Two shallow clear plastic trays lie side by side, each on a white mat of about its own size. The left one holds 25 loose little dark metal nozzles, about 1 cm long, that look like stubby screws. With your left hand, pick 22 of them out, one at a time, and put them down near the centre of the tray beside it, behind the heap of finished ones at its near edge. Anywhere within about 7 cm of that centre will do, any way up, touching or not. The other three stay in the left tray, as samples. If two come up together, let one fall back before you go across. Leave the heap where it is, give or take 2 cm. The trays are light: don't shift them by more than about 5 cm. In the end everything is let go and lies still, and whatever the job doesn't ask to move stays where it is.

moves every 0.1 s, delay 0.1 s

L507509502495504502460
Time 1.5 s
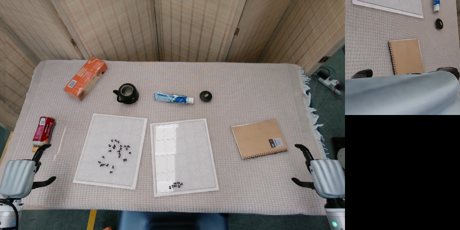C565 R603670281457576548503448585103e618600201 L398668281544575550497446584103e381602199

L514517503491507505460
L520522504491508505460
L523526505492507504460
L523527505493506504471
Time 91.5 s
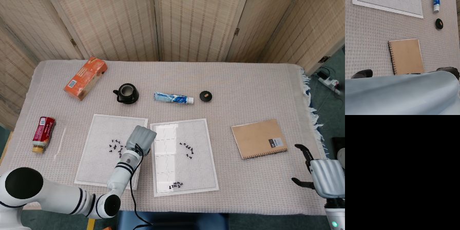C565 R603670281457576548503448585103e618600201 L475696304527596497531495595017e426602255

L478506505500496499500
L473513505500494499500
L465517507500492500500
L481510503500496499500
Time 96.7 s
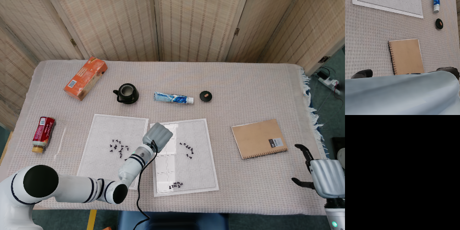C565 R603670281457576548503448585103e618600201 L492700306521597491555496584007e434602257

L529515496501505501500
L524517497500505501500
L520518499500504501500
L518517498500504501500
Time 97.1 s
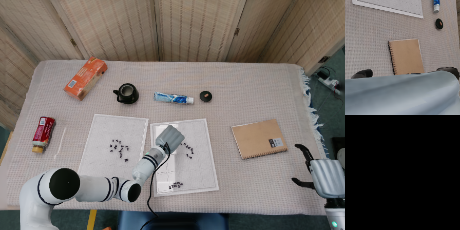C565 R603670281457576548503448585103e618600201 L502706306518598491561496579007e442608257

L515514497500503500500
L510510498500502500500
L506509499500503501500
L504508500501503501500
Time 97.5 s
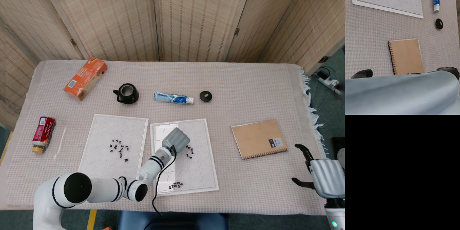C565 R603670281457576548503448585103e618600201 L507711305517598490564497577007e446613255

L502509499
L502509498500502500500
L502509499499503501500
L501508500
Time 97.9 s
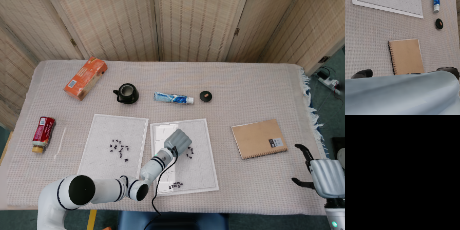C565 R603670281457576548503448585103e618600201 L508714305516598490567497574007e447616254

L501507499500502500500
L501504498
L499503499
hold
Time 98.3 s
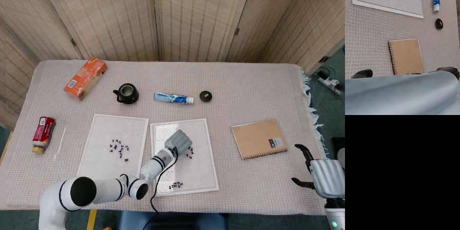C565 R603670281457576548503448585103e618600201 L508716305515598490569497573007e447618254

hold
hold
L500494500499499500521
L500487500499498499521
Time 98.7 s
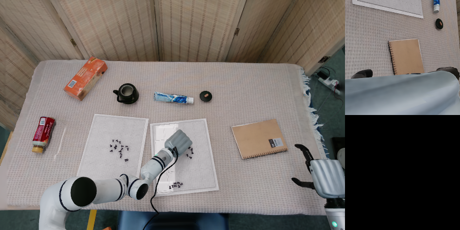C565 R603670281457576548503448585103e618600201 L508716305515598490569497573008e446617254

L490474502500498498510
L478466503499499498500
L461464506499498498500
L451465506
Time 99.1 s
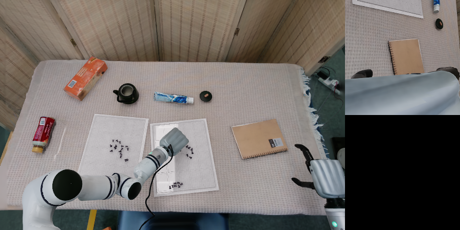C565 R603670281457576548503448585103e618600201 L503706304517598487568497574017e439608256

L446467505500498499500
L447467505499498499500
L451481504499498499500
L458494504
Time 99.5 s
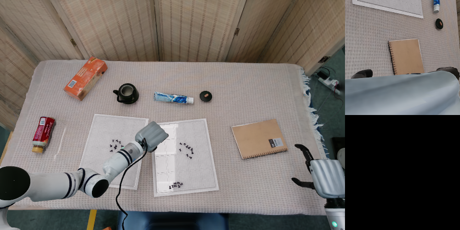C565 R603670281457576548503448585103e618600201 L483694305520597486566497575017e422595254

L469501501500499500500
L470504503500498499500
L467508503
L470509503
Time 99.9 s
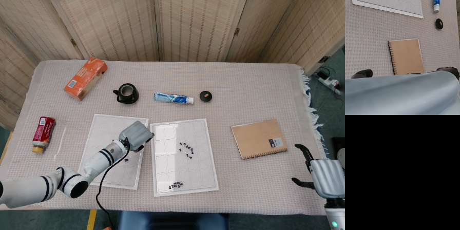C565 R603670281457576548503448585103e618600201 L470695305523596485565496576017e412595249

L472512502500499500500
L471517502499499499500
L474517501
L480519501500499500500
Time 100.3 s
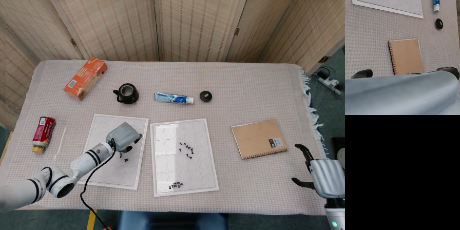C565 R603670281457576548503448585103e618600201 L458700305524596485563497577017e407600246

L485521501
L485522499
L491514500499500499500
L495512500
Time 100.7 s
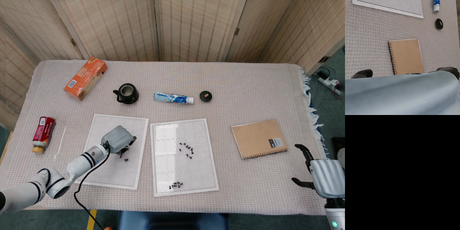C565 R603670281457576548503448585103e618600201 L452708305525595484562497578017e407607245

L497512501
L499512499
L499510500500499499500
L499508500
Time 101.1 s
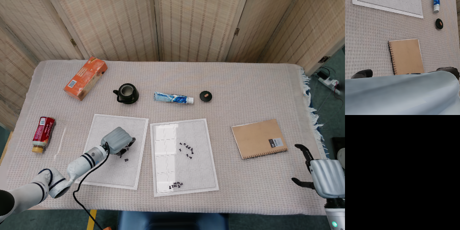C565 R603670281457576548503448585103e618600201 L450713306526595484562497578017e408611244

L499505499
L500505500
L500506500
L501508499
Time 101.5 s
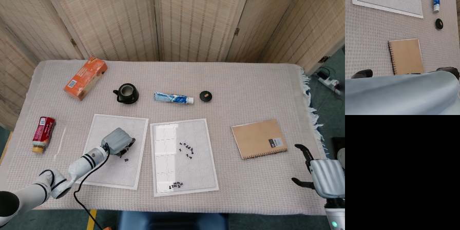C565 R603670281457576548503448585103e618600201 L450715306526595484562496579017e409614244

L501505500
hold
hold
hold
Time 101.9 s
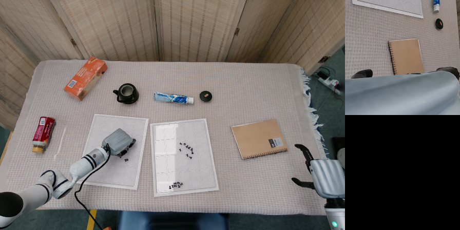C565 R603670281457576548503448585103e618600201 L450717306526595484562496579017e409616244

hold
L500500500500500500495
L500501500500500500495
L500502500500500500495
L500502499499500500495
L500502499499500500495
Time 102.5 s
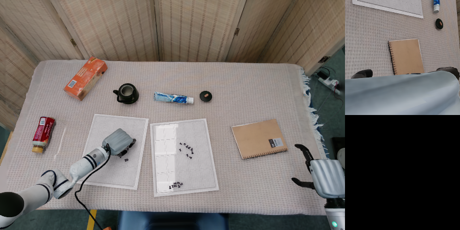C565 R603670281457576548503448585103e618600201 L450717306526595484562496579015e410616244

L500501500500500500495
L500493500501508500495
L500486500501515500495
L503478511503518501495
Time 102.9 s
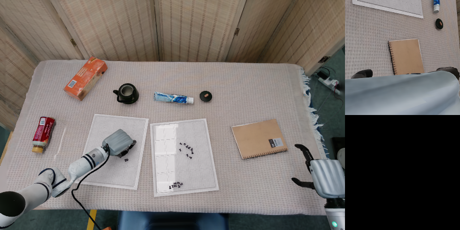C565 R603670281457576548503448585103e618600201 L451716304527594481567496574010e411616244

L509473519503519500495
L508483514502512501509
L503497505502505502500
L500502499
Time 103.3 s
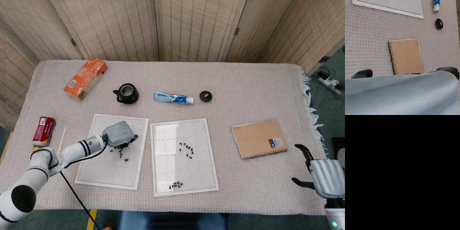C565 R603670281457576548503448585103e618600201 L453708310523595478580495560010e415616247

hold
hold
hold
L521487499501498501500
L541474498502496502500
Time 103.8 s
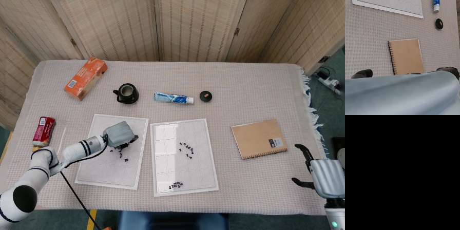C565 R603670281457576548503448585103e618600201 L454708309521595479580496560010e416614248

L554463498501495500500
L551464498501495501500
L546480496500496501500
L541495496499497500500
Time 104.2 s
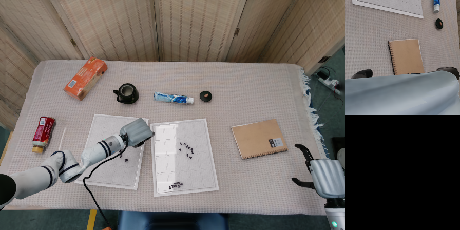C565 R603670281457576548503448585103e618600201 L473697309519597484577496564010e416599251

L537504495499497500500
L528502496
L527507495499498499500
L529513498501498501500
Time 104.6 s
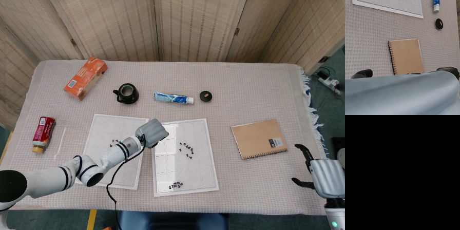C565 R603670281457576548503448585103e618600201 L486697308518597485574496567010e421600254

L538515495500498500500
L525510497
L520515497500498500500
L517520501
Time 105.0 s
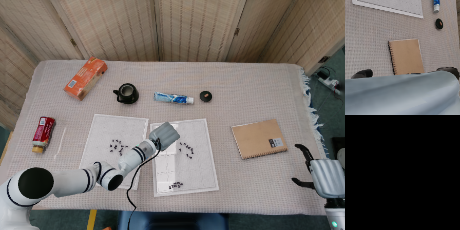C565 R603670281457576548503448585103e618600201 L496703308517598487572496569010e431605256

L519520496500499501500
L514517498
L513513499501499500500
L507507499
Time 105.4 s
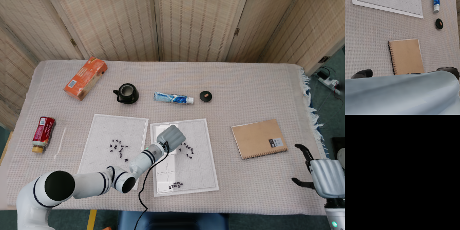C565 R603670281457576548503448585103e618600201 L502710308516598488571497570010e438612256

L504506499500499500500
L502507501501498501500
L503508500
L504508499
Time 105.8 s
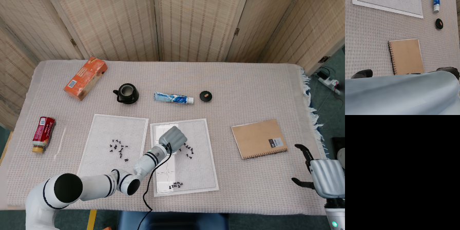C565 R603670281457576548503448585103e618600201 L504713307516598489569497572010e440615255

L502507500500499501500
L501508499
L503506499501499501500
L502504499
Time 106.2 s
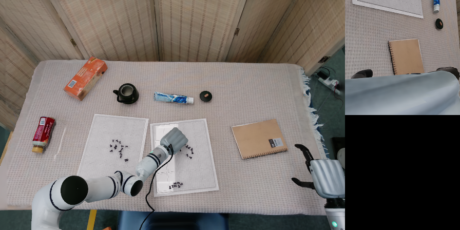C565 R603670281457576548503448585103e618600201 L504716307515598490569497573010e442617254

L502501499
hold
hold
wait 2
L500493501499497499517
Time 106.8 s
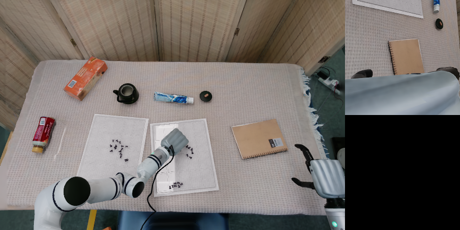C565 R603670281457576548503448585103e618600201 L505717307514598490568497573010e443618254

L500487501499494498517
L490475502499493497508
L479467502499493497500
L463464505500492497500
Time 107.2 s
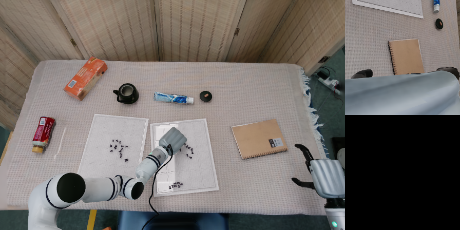C565 R603670281457576548503448585103e618600201 L502710306517598490563497578016e440612255

L452466504500492497500
L448468504499492498500
L449468505499492498500
L455482504500493498500
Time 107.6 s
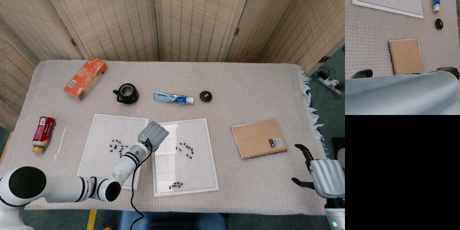C565 R603670281457576548503448585103e618600201 L484697307522597491554496584016e426600255

L459497503500494499500
L462504500499495499500
L475502500499497500500
L476508501499497500500
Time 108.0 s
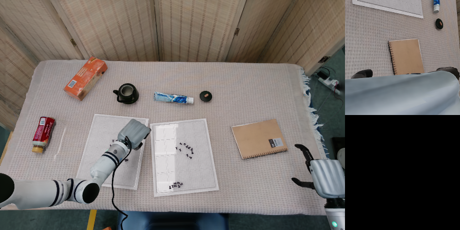C565 R603670281457576548503448585103e618600201 L469695308525597492547495588016e415597251

L473513501499496498500
L465518501499494499500
L478513499499497500500
L483517498499497499500
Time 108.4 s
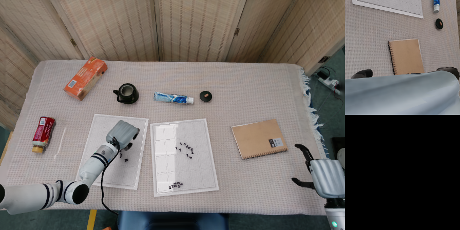C565 R603670281457576548503448585103e618600201 L457699309527596493542495591016e410601248

L483523499499496499500
L481525499499496499500
L487520499499498499500
L492513498
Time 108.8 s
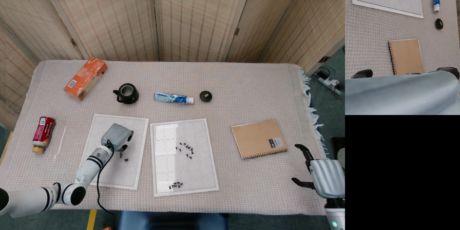C565 R603670281457576548503448585103e618600201 L451707309529596494537495593016e408607246

L497511498499498499500
L498512499499496499500
L499513499499496499500
L500510499500497498500
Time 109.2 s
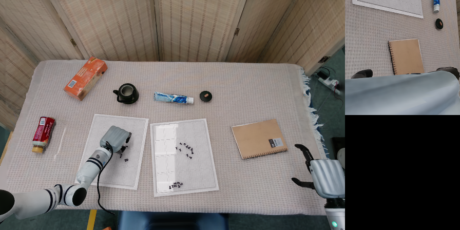C565 R603670281457576548503448585103e618600201 L449712309529595494534496594016e408611244

L499508499
L500505499
L501505500
L501507500
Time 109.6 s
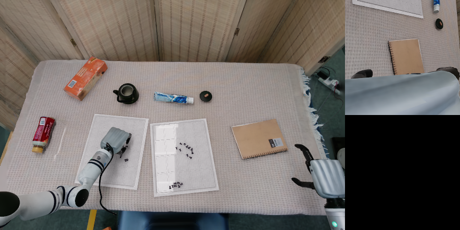C565 R603670281457576548503448585103e618600201 L448714309530595495532495595016e409614244

L500508499
L500506498
L500504498
L501502498
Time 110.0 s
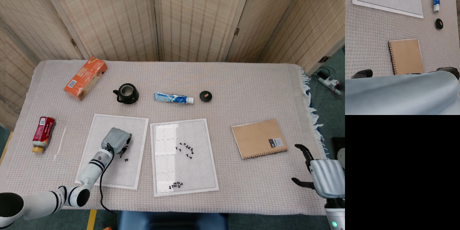C565 R603670281457576548503448585103e618600201 L448716309531595495532495595017e409616243

L501501498
L500501498
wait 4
L500501500500499500495
L500502500500499500495
L501503500500500500495
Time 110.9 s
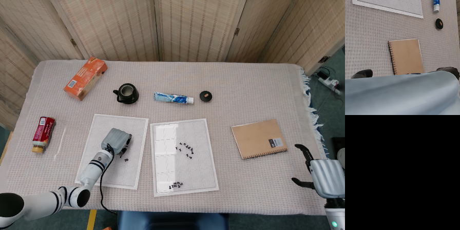C565 R603670281457576548503448585103e618600201 L448717309531595495531495595017e410617243

L501503500500500500495
L500503499499500500495
L500502499499500500495
L500494499500508500495
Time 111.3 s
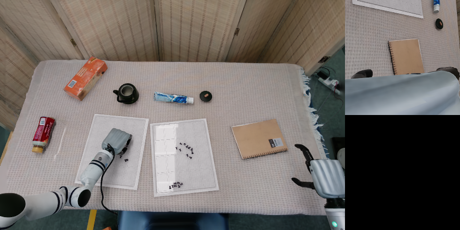C565 R603670281457576548503448585103e618600201 L448718309531595495531495595009e409617243

L500485500500516500500
L492471504502518502500
L492461505502519503500
L494474505502511502509
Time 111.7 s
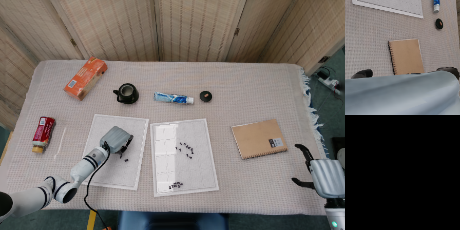C565 R603670281457576548503448585103e618600201 L450710307531594487551495586007e407610244

L495491505502503503500
hold
L500498502
L500498503
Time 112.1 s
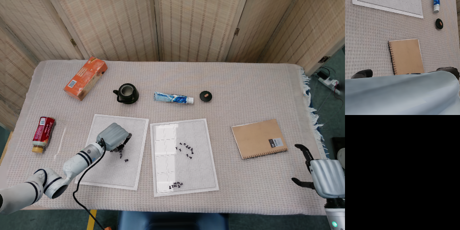C565 R603670281457576548503448585103e618600201 L449706308528595486556496583007e406605244

L499498503
L499498502
hold
hold
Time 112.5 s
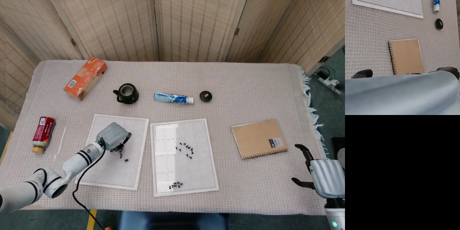C565 R603670281457576548503448585103e618600201 L448705309528595486556496583007e406604245

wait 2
L521487498501502501500
L542474496502503502500
L555467494501503500500
L552468492500502500500
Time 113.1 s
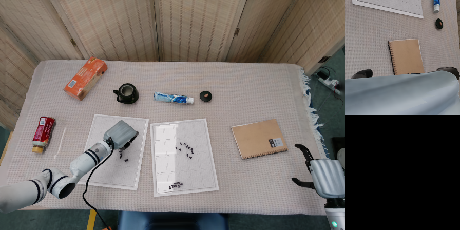C565 R603670281457576548503448585103e618600201 L459699308524596488559495581007e408600247

L545482493499502500500
L540494495500502500500
L537502494
L527503493499502500500
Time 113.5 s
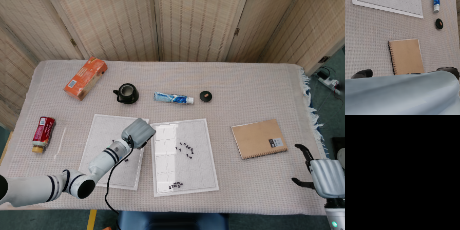C565 R603670281457576548503448585103e618600201 L476692307523597489560495580007e417594252

L526506494500502501500
L530510495
L538512492500503501500
L526508495
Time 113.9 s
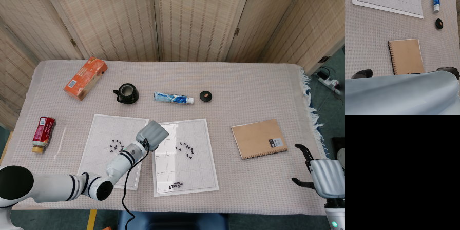C565 R603670281457576548503448585103e618600201 L488694305521597489562496578007e426597255

L524510497
L527516497500501501500
L534520493500503501500
L524514495
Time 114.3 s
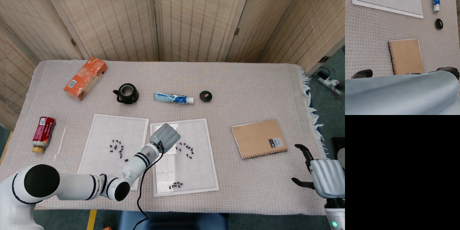C565 R603670281457576548503448585103e618600201 L499699304519598489564496577007e435601257

L518517496500501501500
L517522498501501501500
L518523494500502501500
L514519495
